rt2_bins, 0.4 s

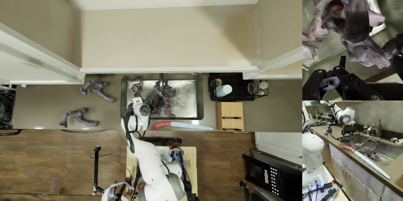R 450 266 35, 5 38 -92, -88 45 13, 76. Camera 420 54 1150, 9 6 -99, 5 -100 -6

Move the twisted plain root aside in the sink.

0 125 102 123 133 119 139 37
